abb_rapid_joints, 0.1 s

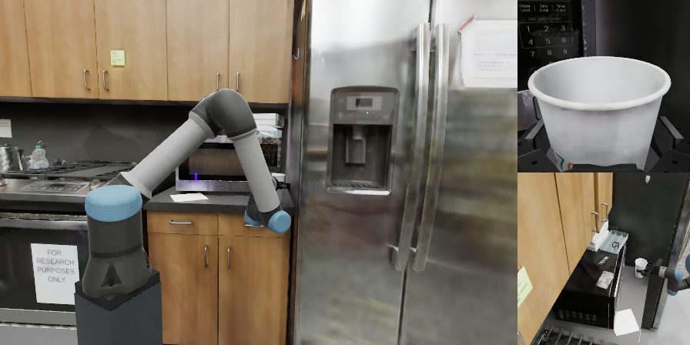R joints -214 -43 110 -233 -47 -9, 720 -121 84, 97 17 -17, 17 -99 0, 85. Camera -367 -577 300, 88 45 -13, 46 -89 3
MoveAbsJ [-213.9,-42.9,109.7,-233.0,-47.0,-9.2], vmax, fine, tool0;
g_MoveTo 84.6;

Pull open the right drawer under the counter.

MoveAbsJ [-215.8,-44.5,113.2,-234.5,-45.3,-9.8], vmax, fine, tool0;
